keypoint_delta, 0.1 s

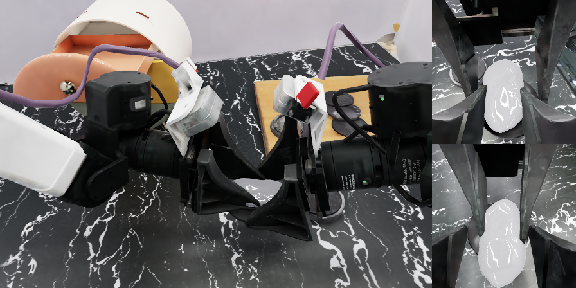R 34 325 251, -94 29 17, 18 3 98, 69. L 30 319 257, 97 11 -20, -20 2 -98, 36. Camera 433, -4 68 73, 100 6 0

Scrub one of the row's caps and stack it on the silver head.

R500499501503500515498497488 L465499493509499528497501506
